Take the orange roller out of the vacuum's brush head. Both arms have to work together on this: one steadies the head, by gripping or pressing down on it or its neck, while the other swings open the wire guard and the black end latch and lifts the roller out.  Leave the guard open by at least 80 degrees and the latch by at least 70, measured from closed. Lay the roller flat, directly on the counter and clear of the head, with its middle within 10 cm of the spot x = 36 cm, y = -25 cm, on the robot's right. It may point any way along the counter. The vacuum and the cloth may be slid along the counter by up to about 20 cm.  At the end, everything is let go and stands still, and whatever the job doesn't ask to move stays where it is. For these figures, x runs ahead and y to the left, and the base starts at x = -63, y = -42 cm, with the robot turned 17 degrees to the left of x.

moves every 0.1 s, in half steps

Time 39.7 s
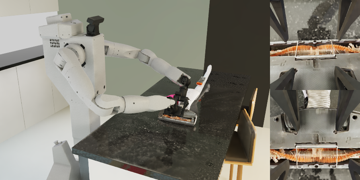C520 R570699684532567567590500456089e453652606 L575697695474582449411501546061e518630802 E500522

L500504506
L500504506
R502508506501500498500 L502504506
R502516514500498494500 L502504506
R503522516500496494500 L500504506
R503520516 L500504506
R504510507 L502504506
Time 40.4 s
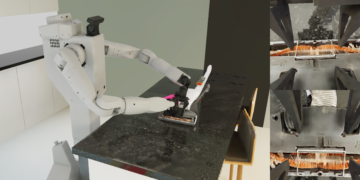C520 R569703688532566568591498459089e453654607 L575697695474582449411501546061e518630802 E500522

R506506505 L500504506
R507508502 L500504506
R507508502 L502504506
R504510505 L500504506
R504510507 L500504506
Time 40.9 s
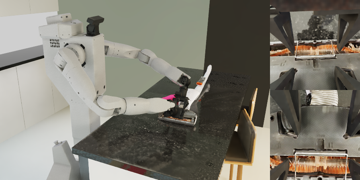C520 R570705689532566568591498459089e454655609 L575697695474582449411501546061e518630802 E500522

R506508505 L500504506
R506506505 L500504506
R505506503 L502502506
R504506501 L501502504
R504506499
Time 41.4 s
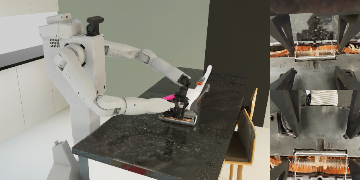C520 R570705689532566568591499459090e454655609 L575697695474582449411501546061e518630802 E500522

R504506499
R503506497
R503506497
R503506497
R503506497
R501506497
R501506497
R503506497
R503506497
R501506497497500499495
R503506497497500499495
R503506497497502499494
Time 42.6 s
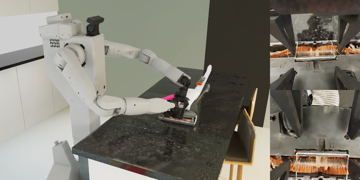C520 R570705689532565569591499459086e454655609 L575697695474582449411501546061e518630802 E500522

R505506494497502499494
R505504494497502499495
R503506497497502499494
R501506497497502499494
R501506497497500499494
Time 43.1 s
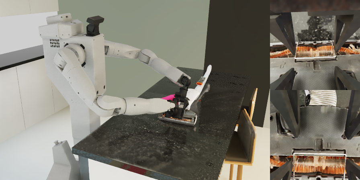C520 R571705689533565568591498458079e454655609 L575697695474582449411501546061e518630802 E500522

R499506498498500501494
R499506498498500501495
R499506498498500501495
R496494495512500492507
R491482492525500486500
